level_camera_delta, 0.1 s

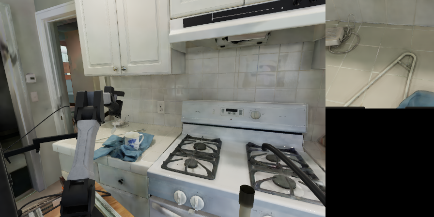R -300 276 1020, 12 49 86, 98 10 -19, 6. Camera 455, -1 22 98, 100 3 0

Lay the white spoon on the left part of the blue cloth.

R488541502485506500498
